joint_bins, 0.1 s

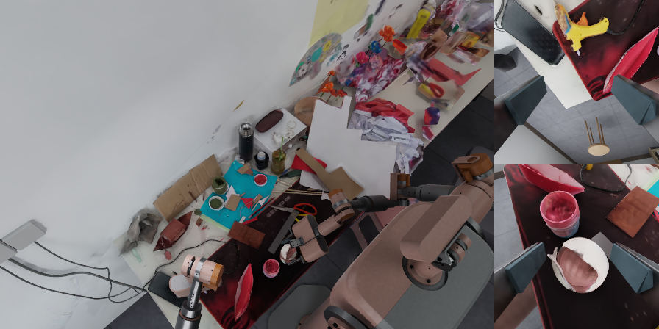R joints 124 -81 -143 -107 36 79 0, 297 25 67, 26 56 -78, 91 -42 0, 77. L joints -118 -68 127 -127 -45 130 -33, 383 356 168, 0 0 -100, -46 -89 0, 78. Camera 106 402 1299, 40 -36 -84, -67 -74 0

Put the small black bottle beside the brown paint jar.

130 126 129 127 129 132 129 254 128 128 128 128 128 128 128 255
